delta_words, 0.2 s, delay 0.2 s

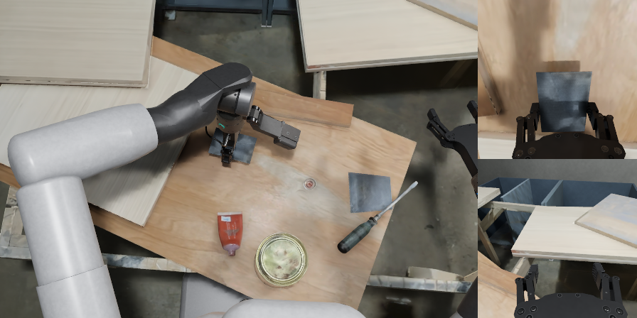R 403 812 346, -21 23 95, 98 1 21, 72. L -15 993 344, 0 100 0, -28 0 -96, 64. Camera 1044, 0 96 30, 100 0 0

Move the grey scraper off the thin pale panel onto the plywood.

L right 52 down 8 near 10 ccw 5 close 10
